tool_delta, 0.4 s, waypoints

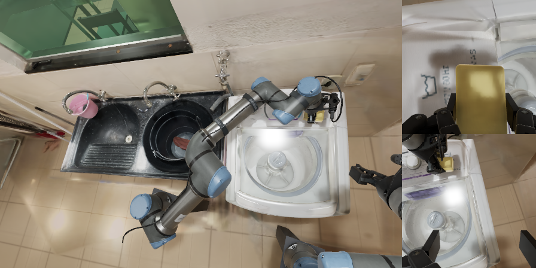R 318 682 83, 14 87 48, 95 2 -31, 87. L 282 1008 403, 26 97 1, -23 8 -97, 54. Camera 1120, -26 91 32, 96 28 0

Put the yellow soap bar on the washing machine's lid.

L499499498501500500460
